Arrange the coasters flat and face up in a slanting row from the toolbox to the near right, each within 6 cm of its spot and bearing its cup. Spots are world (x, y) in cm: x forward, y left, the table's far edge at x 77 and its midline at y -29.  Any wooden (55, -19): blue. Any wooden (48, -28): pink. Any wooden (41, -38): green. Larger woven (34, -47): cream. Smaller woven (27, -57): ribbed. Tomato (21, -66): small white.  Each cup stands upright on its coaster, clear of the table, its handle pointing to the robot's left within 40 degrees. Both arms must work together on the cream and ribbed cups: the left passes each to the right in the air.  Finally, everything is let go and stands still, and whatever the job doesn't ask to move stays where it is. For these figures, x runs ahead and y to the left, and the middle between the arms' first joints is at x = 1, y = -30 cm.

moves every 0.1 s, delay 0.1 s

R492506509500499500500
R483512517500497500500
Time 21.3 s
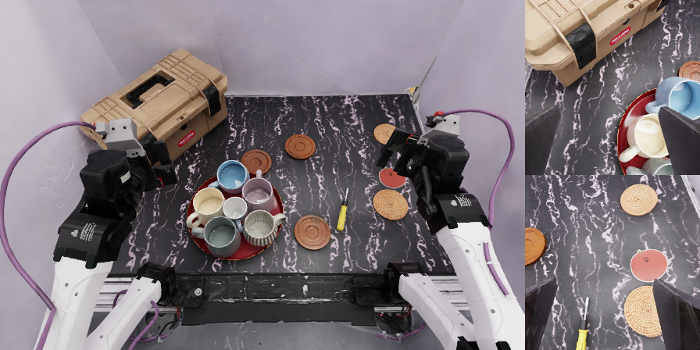C559 R583652360514538591597514479091 L429638345488536592599497514092

R475518526499494501500
R471521532500492501500
R472519534500491501500
R470515534502487502500
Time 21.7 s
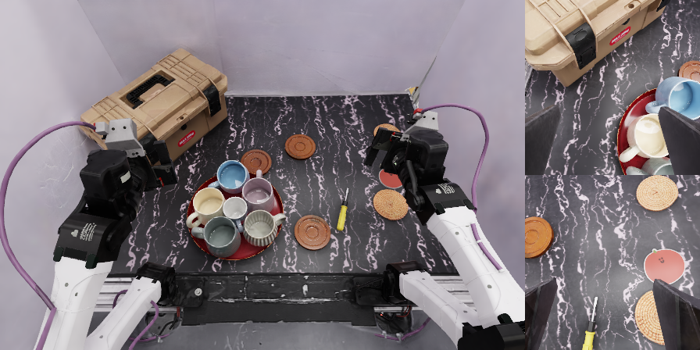C559 R576661367508545589598513485091 L429638345488536592599497514092

R467509535503483503500
R468506532504483503500
R466506532503479502500
R464503534503477502500
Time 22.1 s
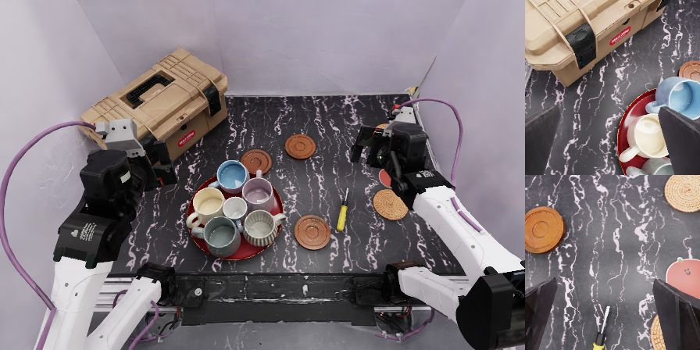C559 R569669375496548588599515497091 L429638345488536592599497514092

R469496529504479502500
R468494531505478502500
R467494531505476501500
R464497535504473501500
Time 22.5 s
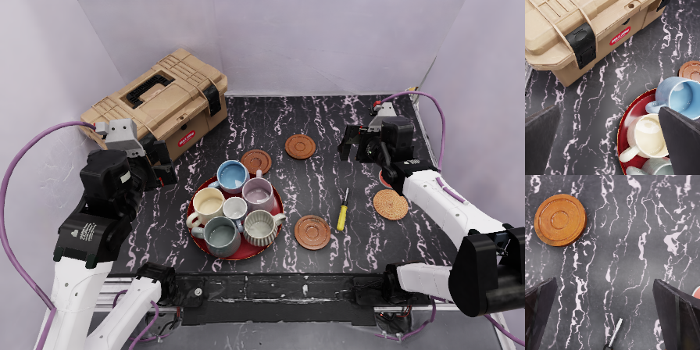C559 R560673382478551583597517515091 L429638345488536592599497514092

R464502535502471501500
R465504532502470501500
R467503530502469501500
R467503529502469500500
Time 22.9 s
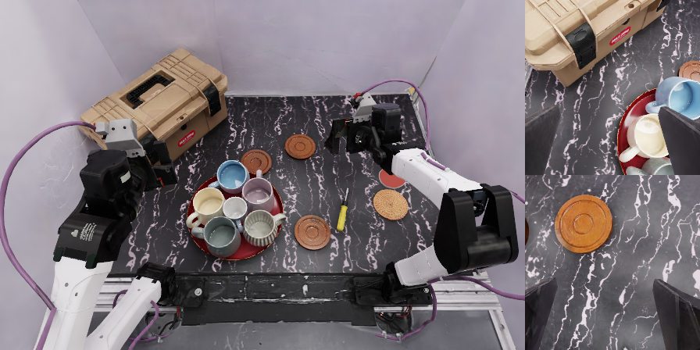C559 R551678392458553573590519538091 L429638345488536592599497514092

R467505526501468500500
R468508522499468499500
R469512518498468498500
R470514516497469498500
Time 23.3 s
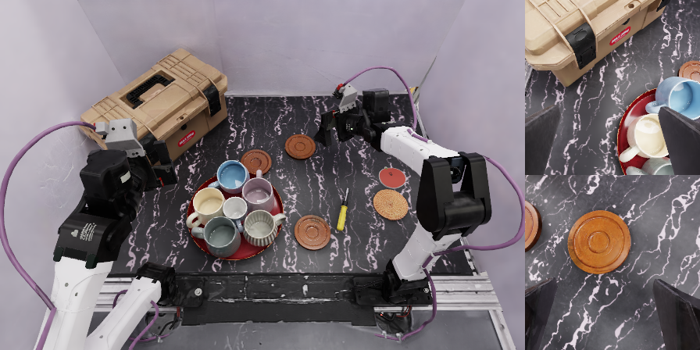C559 R542682404439555557575518563091 L429638345488536592599497514092

R470515513496468498500
R471517511495468498500
R470518508495468498500
R470520504494468498500
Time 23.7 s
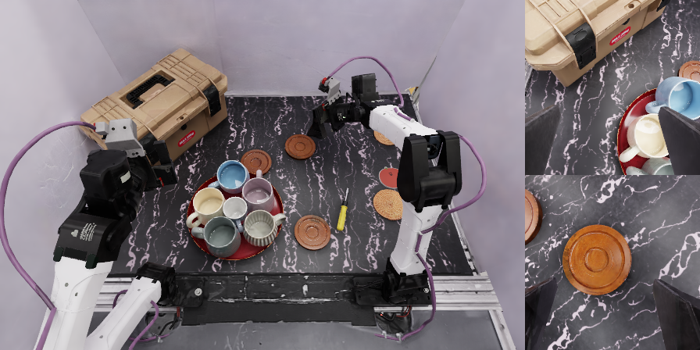C559 R537686412430558542561517578091 L429638345488536592599497514092

R470521499493469498500
R477516491494476499500
R481516486493480499500
R485514484493482500500
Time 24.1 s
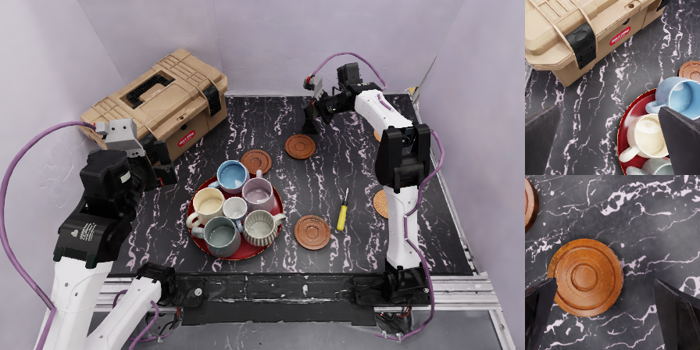C559 R531693416426563523542517589091 L429638345488536592599497514092

R486506491495486501500
R487510490495487502500
R488513484493489502500
R488508486495491502500
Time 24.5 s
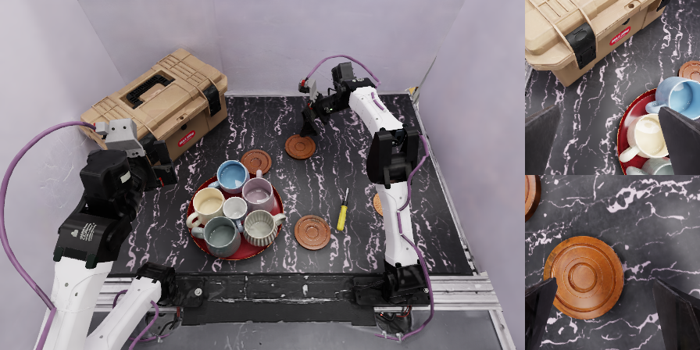C559 R529696418425564516535518592091 L429638345488536592599497514092

R489507487496493503500
R490506487496494503500
R490506490497495504500
R490509490497495504500
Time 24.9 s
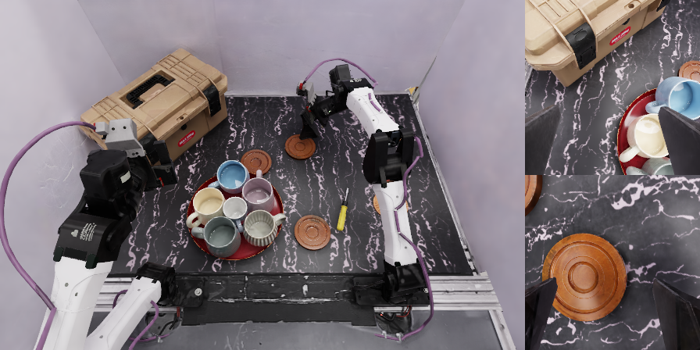C559 R529697417425565514533518593091 L429638345488536592599497514092

R490510490497496504500
R490510490497496504500
R491507491497496504500
R490501493498496504500
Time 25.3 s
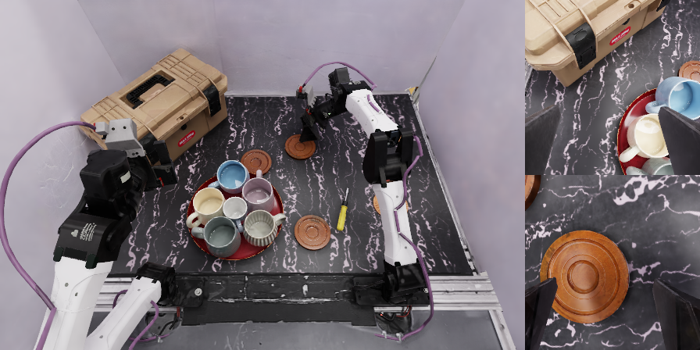C559 R529700416425565512533520592091 L429638345488536592599497514092

R490499494499496504500
R490499494499496504500
R490499494499496504500
R491499494499497503500
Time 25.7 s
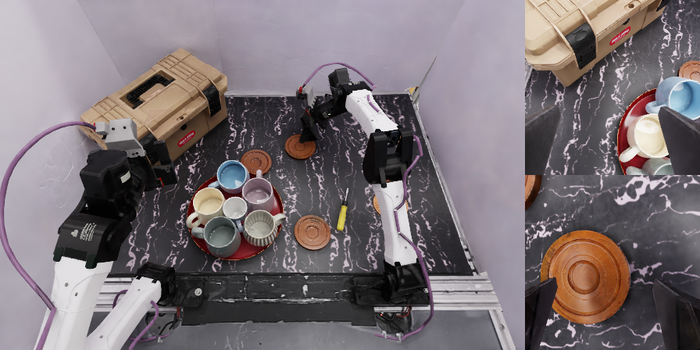C559 R528700416424564511531520593091 L429638345488536592599497514092

R493500495499498502500
R496500497
hold
R502501499
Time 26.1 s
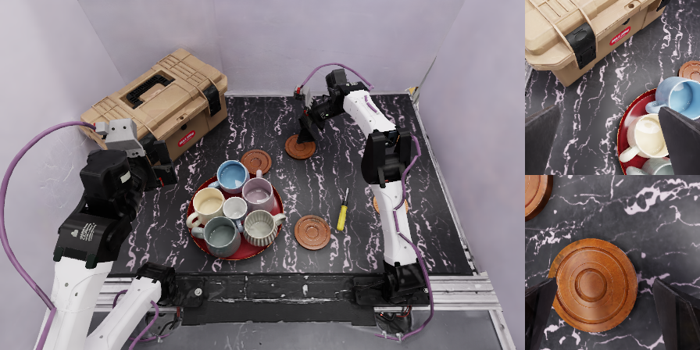C559 R526699415423563509529521594091 L429638345488536592599497514092

R503501500
R503501500
R502501500
R502501500
R502501500
R502501500
R502501500
R502501499
R501506499
R501510499
R500512500
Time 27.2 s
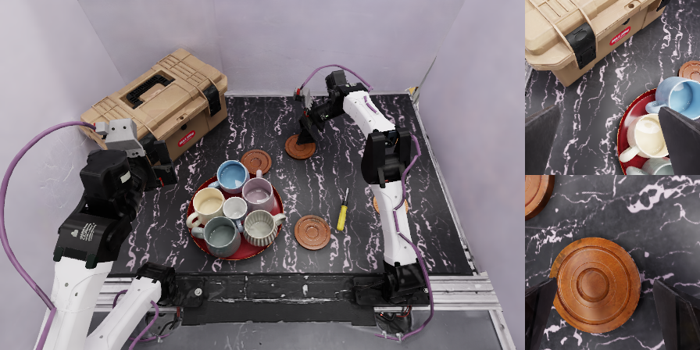C559 R526702413423563508529524593091 L429638345488536592599497514092

R500511503
R500509505
R499505508504500501500
R499503509504500501500
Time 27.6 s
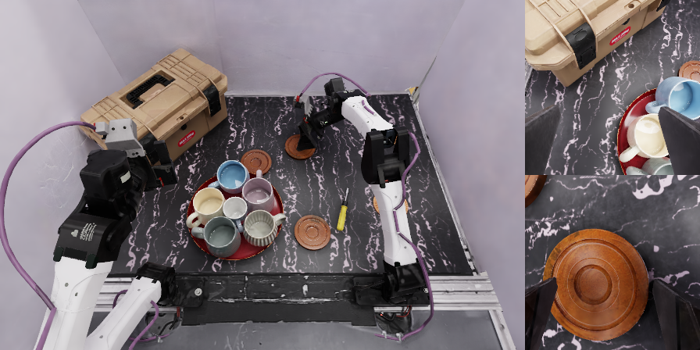C559 R526707413423563507529524593091 L429638345488536592599497514092

R499507507503500500500
R499507501
R498506495
R498506488
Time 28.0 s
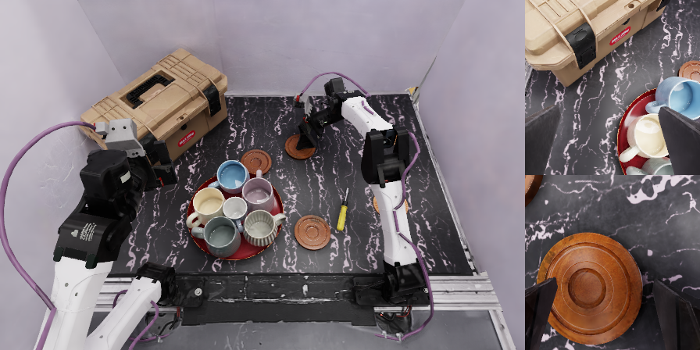C559 R526707413422561509528521594091 L429638345488536592599497514092

R497506483
R496505479
R495505474496501498500
R493505471495501497500
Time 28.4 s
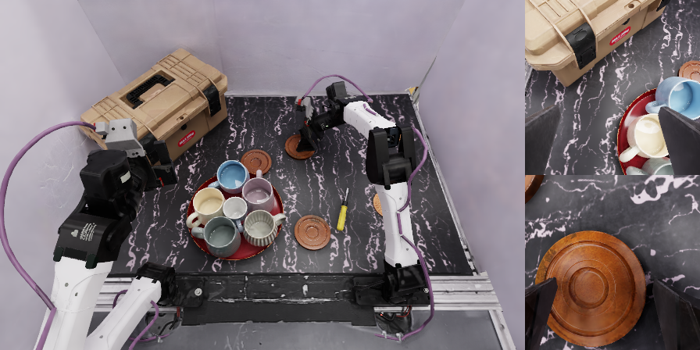C559 R526708411421560512527517595091 L429638345488536592599497514092

R492505470494501497500
R492504470493502497500
R492504470493502497500
R493505469493502496500
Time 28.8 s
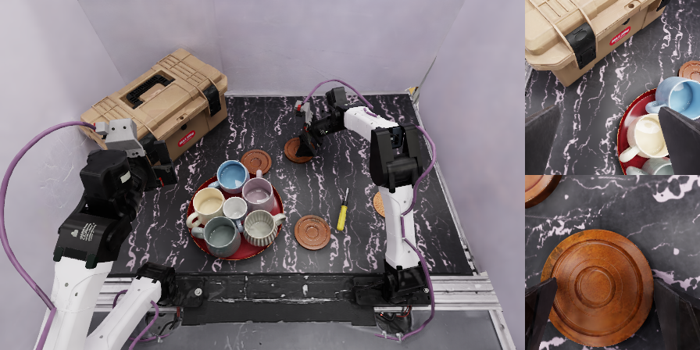C559 R525708405420559512526517595091 L429638345488536592599497514092

R493505469493502496500
R493505469493502496500
R494505470493502496500
R494505470493502496500
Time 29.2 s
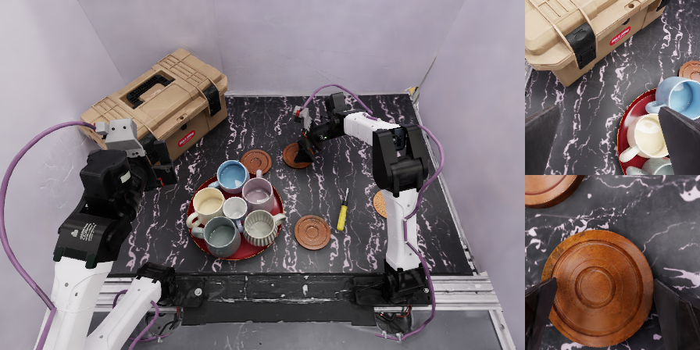C559 R523708399420559511526517595091 L429638345488536592599497514092

R495505470493503496500
R495506469493503496500
R495506469493503495500
R495506469493503495500
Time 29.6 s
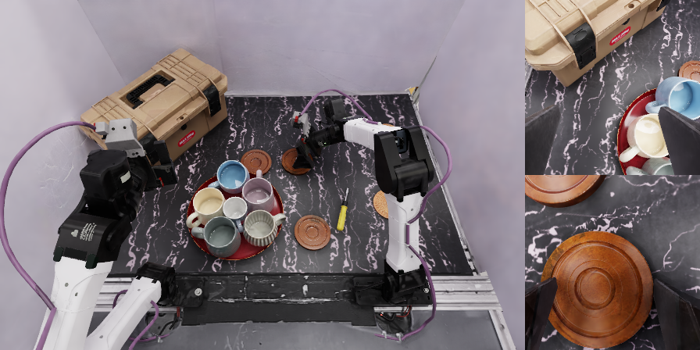C559 R521708393420559511526517595091 L429638345488536592599497514092

R495506470494503495500
R497506475494503495500
R498506481494503495500
R500506487494503496500
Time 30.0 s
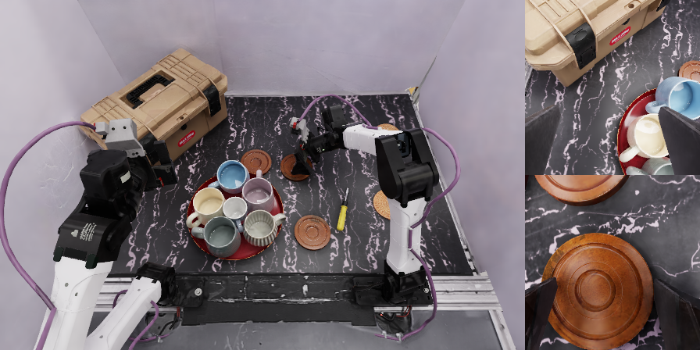C559 R520708388420559511526517595091 L429638345488536592599497514092

R501495489494502496500
R501485488493502496500
R501485489494502496500
R501486490494502496500
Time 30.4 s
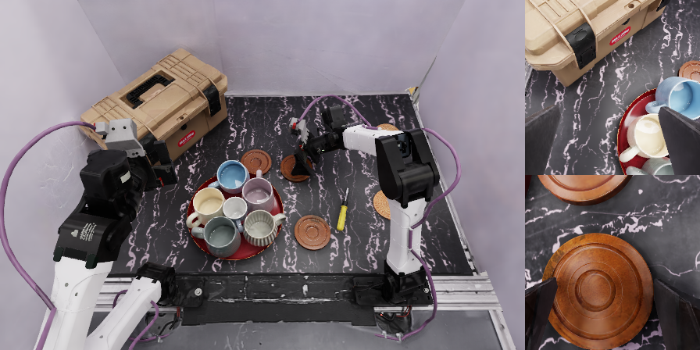C559 R520707387421560509526520594091 L429638345488536592599497514092

R500487494497502496500
R499487497498502497500
R499487499500502497500
R499487500500502497500
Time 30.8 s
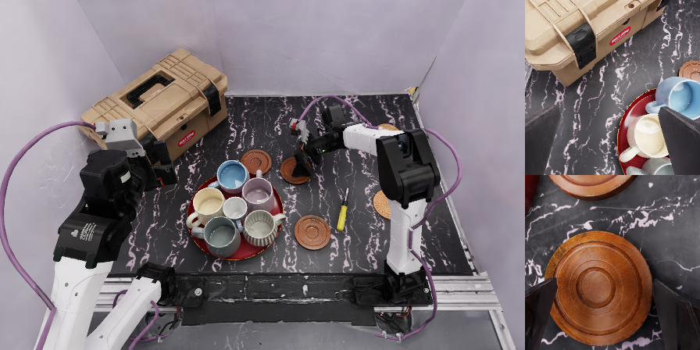C559 R521707385422562507527524593091 L429638345488536592599497514092

R499488501
R499489504
R499489508504501501500
R499491508504501501500
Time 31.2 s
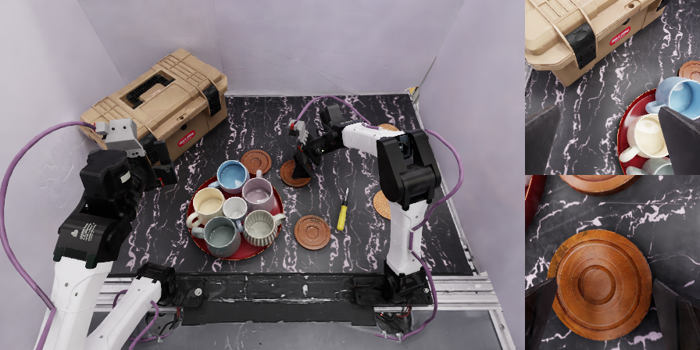C559 R521705384423564507529525593091 L429638345488536592599497514092

R499495507504500501500
R499498506503500501500
R499500504
R499500504
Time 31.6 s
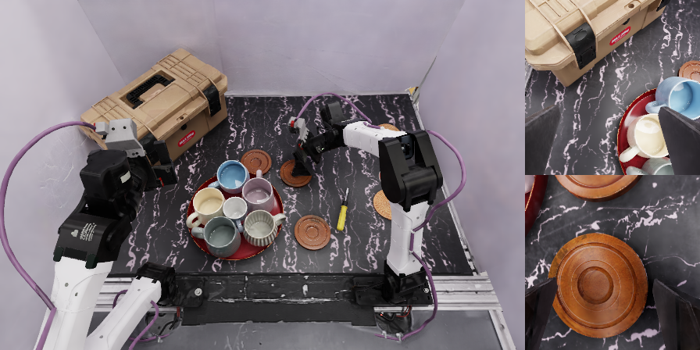C559 R521704385423564508529523593091 L429638345488536592599497514092

R500501503
hold
hold
R501502499
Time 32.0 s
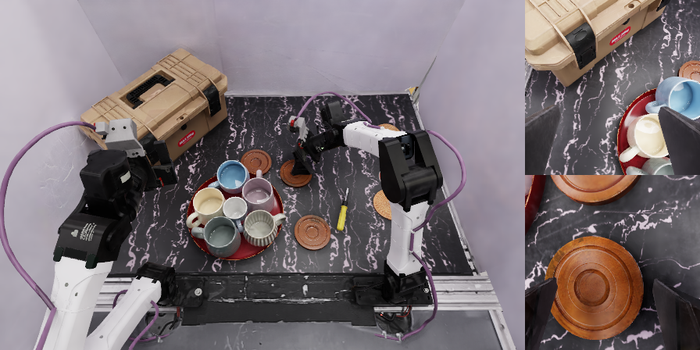C559 R520704385423563509529522593091 L429638345488536592599497514092

R501502499
R500502498
R500502498
R500502498
R501502499
R500502498
R500491498
R500481498
R499474498500499500500
R497467499501498499500
R488473498504493496500
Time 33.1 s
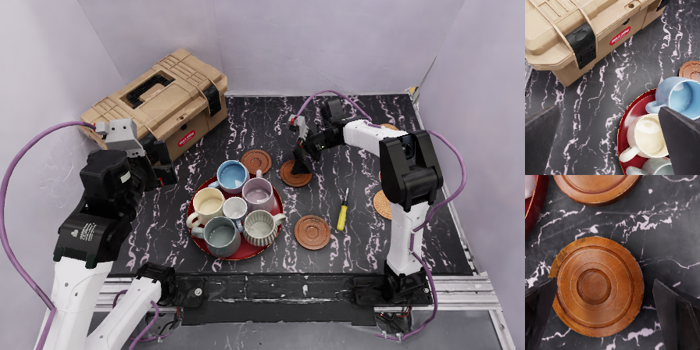C559 R520699386423563509529522593091 L429638345488536592599497514092

R480483496506488492500
R471498493509484488500
R467512491509482485500
R470526493508482484487
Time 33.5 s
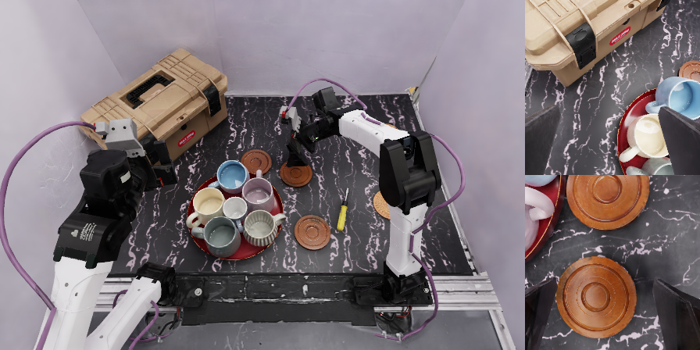C559 R511691386425566507517509598091 L429638345488536592599497514092

R476535497506484484487
R486535498504488486490
R492529502502492489500
R495522506501495491500
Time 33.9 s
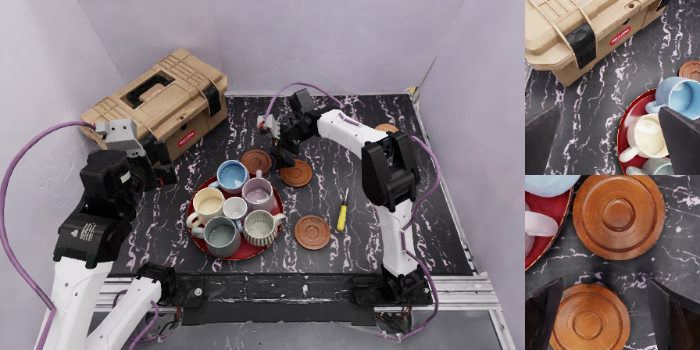C559 R503697386431573502503501600079 L429638345488536592599497514092

R495518509501497493500
R496519507500498494500
R497521502498498494500
R497520502497498495500
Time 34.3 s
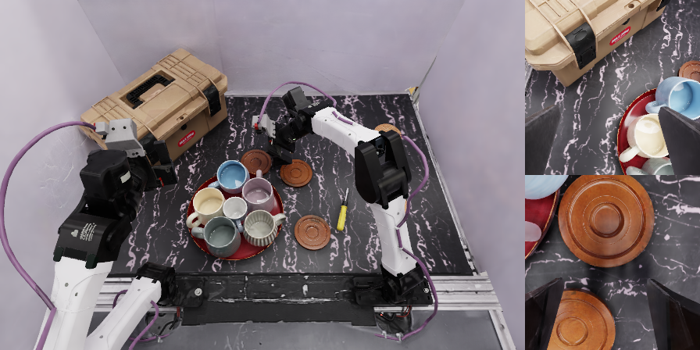C559 R501698390433574503501497600079 L429638345488536592599497514092

R497519503497499495500
R497519503497499496500
R498519501497499496500
R499518498497499496500
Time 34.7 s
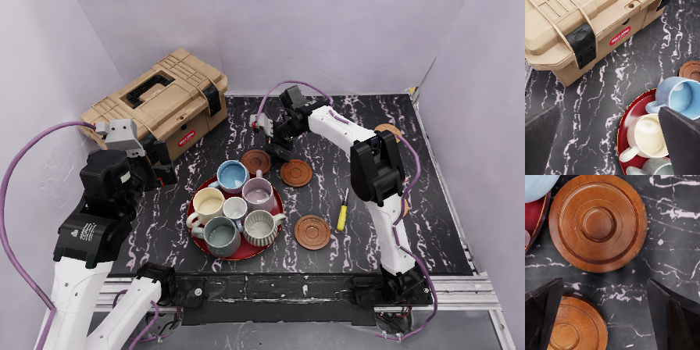C559 R500699393433574503501497600079 L429638345488536592599497514092

R500517496496499496500
R501516495497499496500
R501516496497499496500
R501517495497499496500
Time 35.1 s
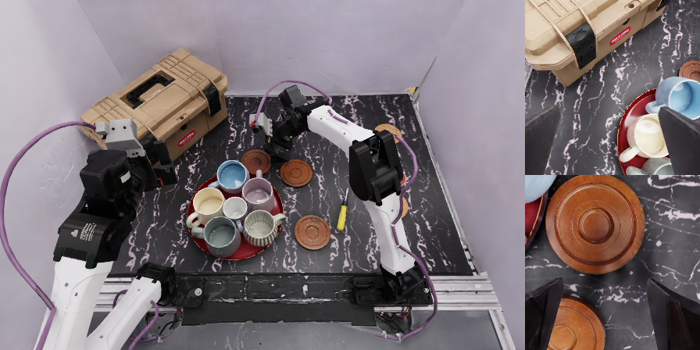C559 R500700393434575502500497600079 L429638345488536592599497514092

R501515496497500496500
R501511496498500497500
R500503499
R500498501
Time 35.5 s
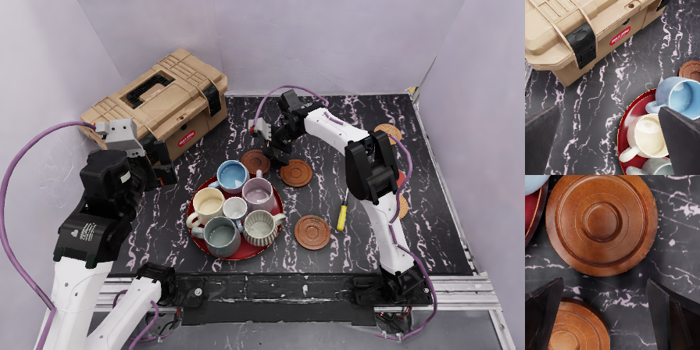C559 R500704391436577500500500600079 L429638345488536592599497514092

R500497502
R500497501
R500497501
R500497501
R500497501
R500497501
R500497501
R500498501
R501510499499500500500
R501523497
R494524498499501500500
R488523497499502500500
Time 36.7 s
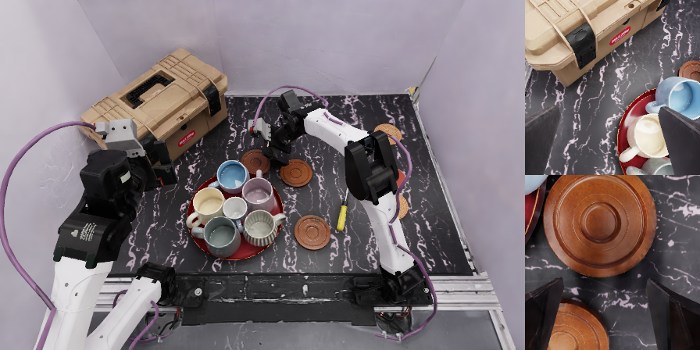C559 R500706391436577500500499600079 L429638345488536592599497514092

R480511503500510502500
R476504505500517503500
R476506509499523503500
R478506513499527503500
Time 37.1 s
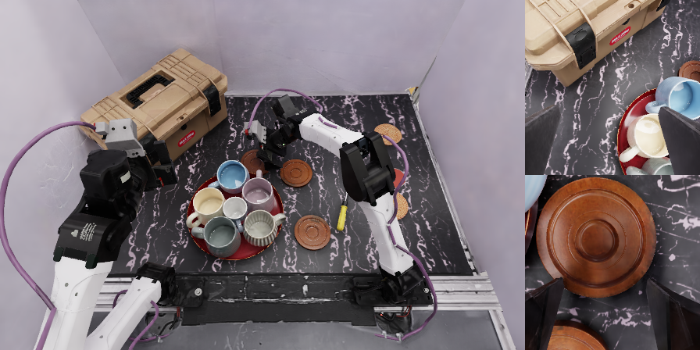C559 R493707393435575509512499599079 L429638345488536592599497514092

R478506519500529503500
R477507522500530504500
R478507523500531504500
R480509525500531504500
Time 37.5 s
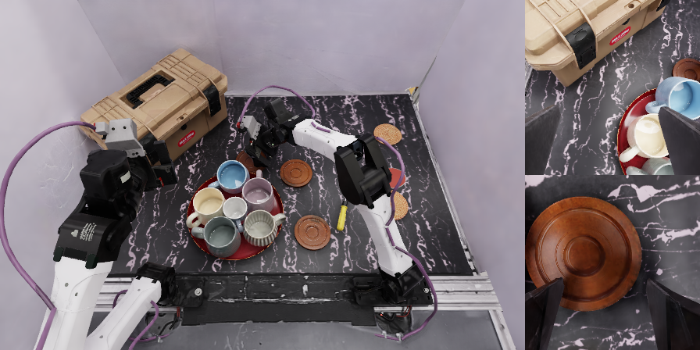C559 R487706396436573524533499594079 L429638345488536592599497514092

R481509527500532504500
R481506530502532504500
R481503530502531504500
R484504527502528504500
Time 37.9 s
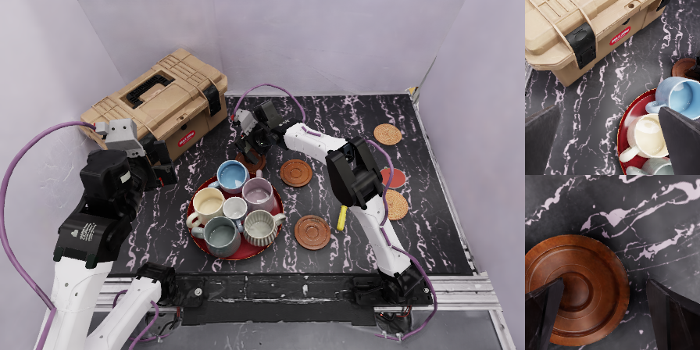C559 R481707403444572541559499581079 L429638345488536592599497514092

R489504522502523503500
R493505518501520503500
R494505517502517502500
R494505516502515502500
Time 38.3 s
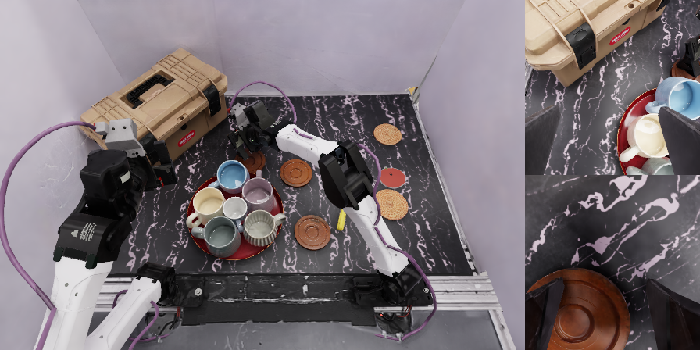C559 R478707407449570550570500571079 L429638345488536592599497514092

R496501510501511501500
R498497505500507500500
R500498503500505500500
R500500503500504500500
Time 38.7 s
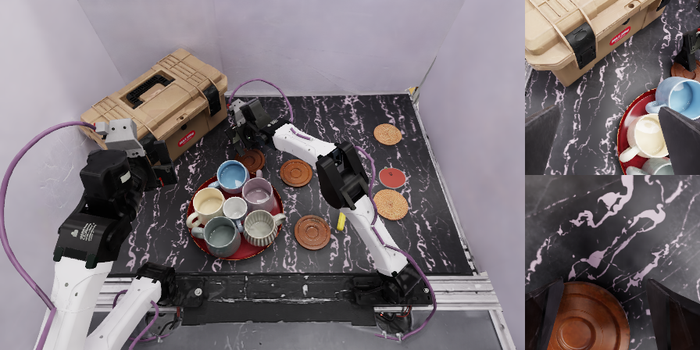C559 R477705410451569554574500567079 L429638345488536592599497514092

R501504501500503499500
R500505501500503499500
R500504502
R499503502
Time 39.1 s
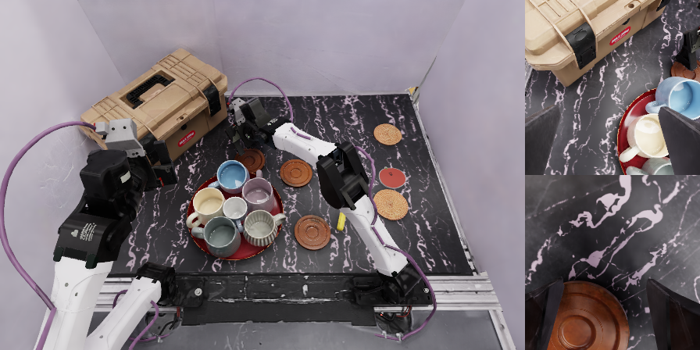C559 R477705409452569554575500566079 L429638345488536592599497514092

R499504502
R499504501
R499505501
R499503501
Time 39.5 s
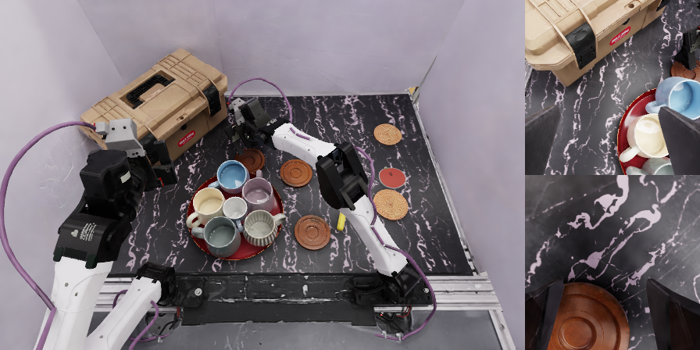C559 R477706410454570555576500565079 L429638345488536592599497514092

hold
R499497501
R499497501
R499497501
R500489501
R500481500
R505476496501493501500
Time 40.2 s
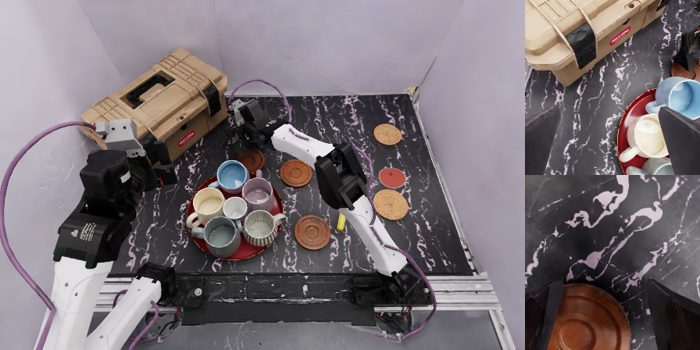C559 R477706410454570555577500564079 L429638345488536592599497514092

R510474492500488501500
R517476485500481500505
R521471481501475501505
R525467483502472502500
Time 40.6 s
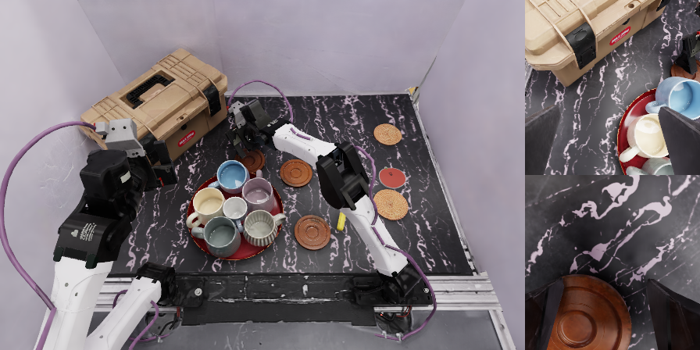C559 R481706405449572546567500574082 L429638345488536592599497514092

R524466484504470504500
R521471482504468504500
R519478478503467504500
R517482476503466504500
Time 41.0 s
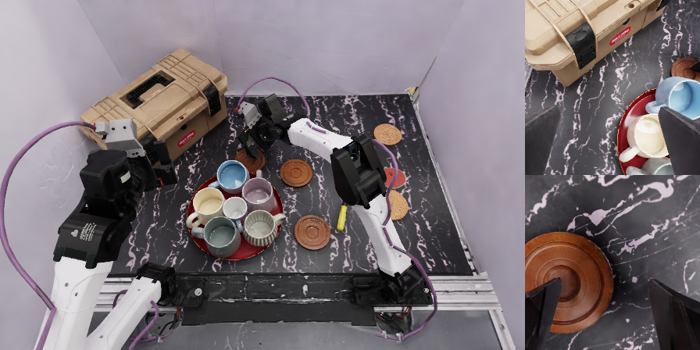C559 R487703403439571536550499587083 L429638345488536592599497514092

R519485472501466503500
R520488470501466503500
R521489469500466503500
R515495471500470504500
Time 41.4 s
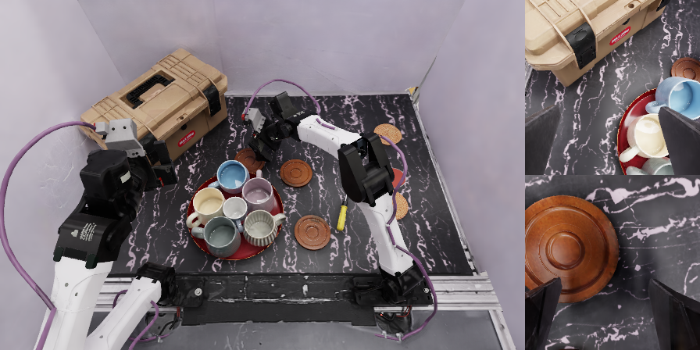C559 R492704399432571519525498597083 L429638345488536592599497514092

R510499473499475504500
R505499477499482504500
R501502480497487503500
R500505483496492503500
